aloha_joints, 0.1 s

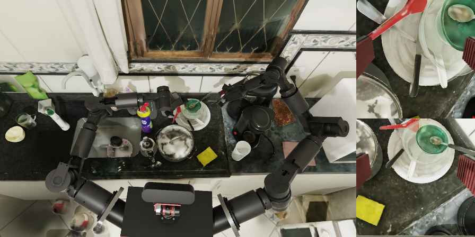R joints -16 24 62 -95 103 94 -4, 515 -207 493, 23 45 -86, 87 -49 -2, 86. L joints -13 74 -10 -70 -87 75 -119, 545 -16 312, 27 -23 -94, 55 -76 34, 86. Camera -131 -18 1432, 48 1 -88, 5 -100 2
[-0.233, 1.290, -0.170, -1.219, -1.516, 1.309, -2.069, 1.00, -0.279, 0.415, 1.089, -1.654, 1.799, 1.649, -0.064, 1.00]

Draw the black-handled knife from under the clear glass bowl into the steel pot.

[-0.231, 1.305, -0.153, -1.180, -1.514, 1.285, -2.063, 1.00, -0.279, 0.415, 1.089, -1.654, 1.799, 1.649, -0.064, 1.00]
